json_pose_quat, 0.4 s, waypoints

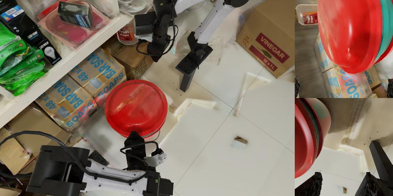R 107 -203 422, -5 9 -100, 25 -96 -9, 51. L -78 148 411, 64 -55 -53, -40 36 -85, 93. Camera -217 237 1163, 27 -31 -91, -75 -66 0
{"right": {"position": [0.107, -0.203, 0.422], "rotation": [0.046, -0.991, -0.127, 0.017], "gripper": 0.051}, "left": {"position": [-0.078, 0.148, 0.411], "rotation": [0.203, -0.359, 0.799, -0.438], "gripper": 0.093}}

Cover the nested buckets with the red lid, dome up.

{"done": true}
